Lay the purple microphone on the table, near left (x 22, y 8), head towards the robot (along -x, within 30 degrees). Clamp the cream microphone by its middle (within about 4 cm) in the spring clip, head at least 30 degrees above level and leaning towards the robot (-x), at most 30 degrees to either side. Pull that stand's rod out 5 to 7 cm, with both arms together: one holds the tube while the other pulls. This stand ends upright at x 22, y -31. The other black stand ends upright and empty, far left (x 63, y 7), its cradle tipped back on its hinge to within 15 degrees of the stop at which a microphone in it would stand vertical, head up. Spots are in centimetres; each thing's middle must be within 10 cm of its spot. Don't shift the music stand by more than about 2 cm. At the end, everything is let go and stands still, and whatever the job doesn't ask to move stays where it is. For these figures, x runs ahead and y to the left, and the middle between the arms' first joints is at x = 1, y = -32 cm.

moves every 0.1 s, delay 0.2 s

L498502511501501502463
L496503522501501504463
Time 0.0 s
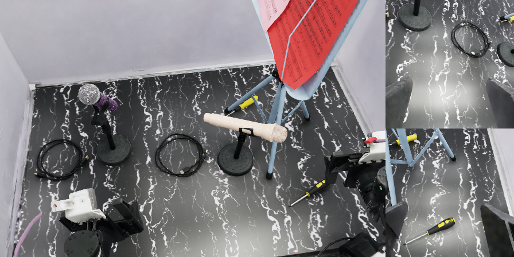C555 R592690363495522597599490507090 L455697334502525597593463508090

L489508540503502508474
L485508553506505512500
L479508556511506515500
L477503555515508517500
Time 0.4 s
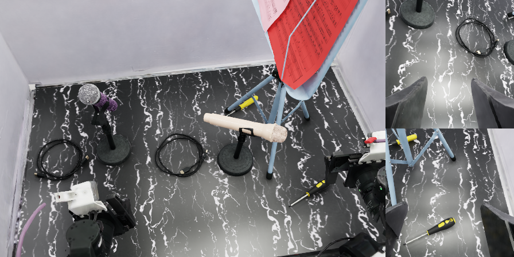C555 R592690363495522597599490507090 L453702340500531595593466511054

L477499548518510519500
L476496544520510520500
L476496537520509520500
L477495533520509521500
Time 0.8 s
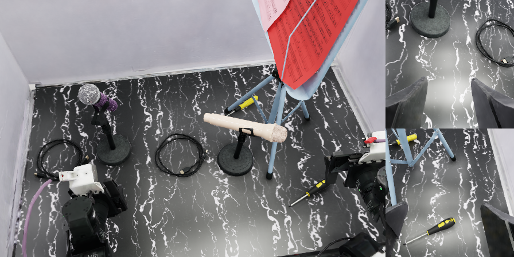C555 R592690363495522597599490507090 L444714354500532595596474509054

L480493529519509521500
L481491527519509520500
L485489528519508519500
L488489529518507517500
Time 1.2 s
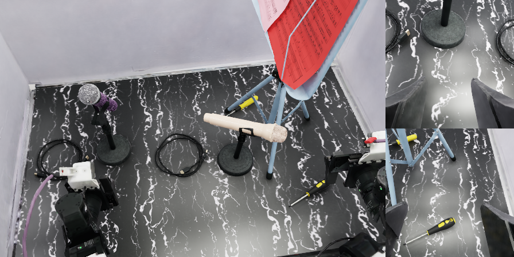C555 R592690363495522597599490507090 L437724363502528596599484503054

L493487535518507515500
L495487539518506512500
L500489540517505510500
L504486543518505509500
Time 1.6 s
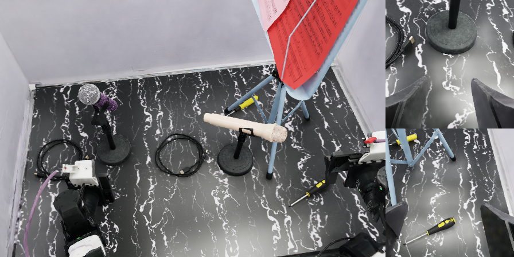C555 R592690363495522597599490507090 L433732370504526597600490498054

L502478542519504508500
L500476539518502507500
L499475529516500506500
L500476523514500505500
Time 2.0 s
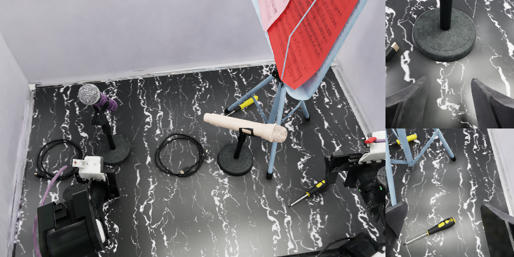C555 R592690363495522597599490507090 L436740379510524597599492492054

L499477516512499503500
L498478512510499503500
L498479510509499502500
L498480509508500502500
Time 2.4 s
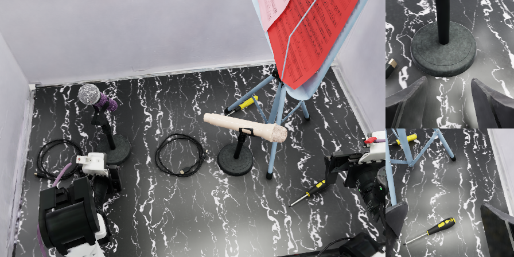C555 R592690363495522597599490507090 L436739383510518598599495490054

L499481509508500502500
L499483508507500502500
L499485507506500502500
L500490505504500501500
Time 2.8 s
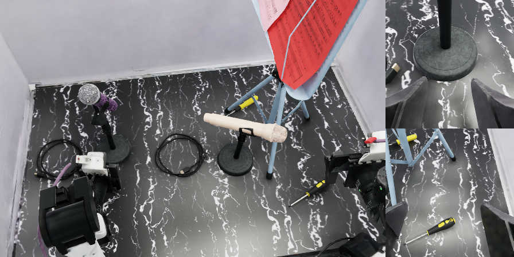C555 R592690363495522597599490507090 L436737384510515598600496491054

L499494502
L500497501
hold
hold
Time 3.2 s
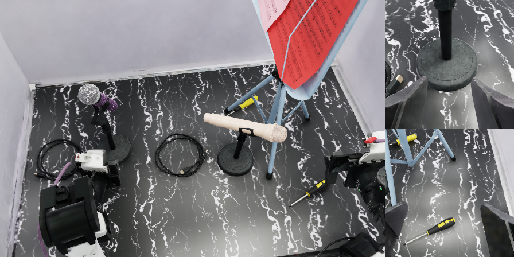C555 R592690363495522597599490507090 L436734386510511599600498491054

hold
L500503516
L500507533
L501512544
L500519544497498499500
L499519532496498499500
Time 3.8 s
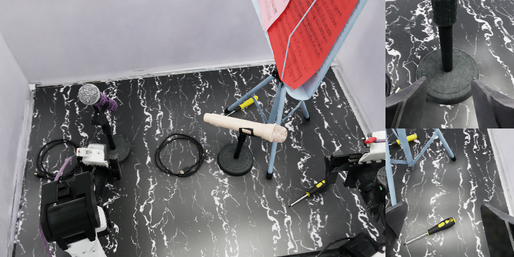C555 R592690363495522597599490507090 L436733392510508599599499490054

L498516524496498499500
L498516511495498498500
L499517503494498498500
L500518498493499498460
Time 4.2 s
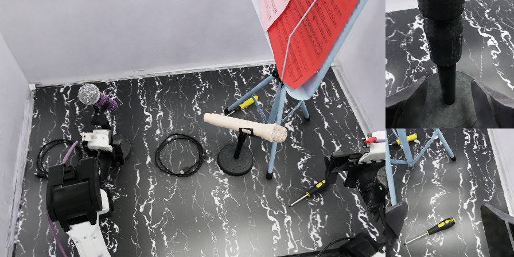C555 R592690363495522597599490507090 L436734404510506599599500490054

L500517497493499498460
L500517497494499498460
L500515497494500499483
L500515497494500500484
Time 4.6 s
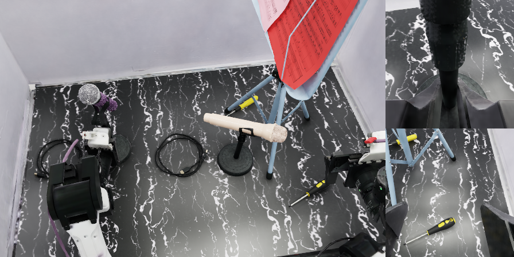C555 R592690363495522597599490507090 L436734405509506599600499491017

L500515497495500500484
L500515498495500500490
L500514498495500500490
L500514497495500500490
L500514497495500500490
L500514497495500500490
